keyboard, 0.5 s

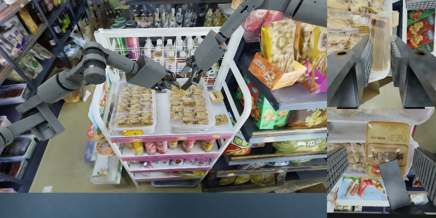R 76 421 473, -50 87 -1, 4 1 -100, 67. L 39 431 458, 65 68 34, 71 -70 3, 17. Base. Head 0 52. Camera 666, 0 79 62, 100 0 0

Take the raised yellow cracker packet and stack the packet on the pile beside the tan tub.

R> a15 f26 s1 x16 L> x2
